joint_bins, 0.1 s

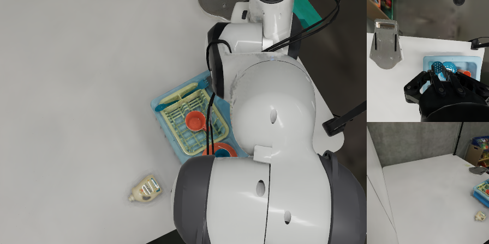R joints -25 46 -12 -92 -4 145 -122, 568 -446 170, -1 -23 -97, -100 -6 2, 30. Camera 284 -49 1097, 22 -11 -97, -45 -89 0

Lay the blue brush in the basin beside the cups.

129 118 126 124 127 118 126 0
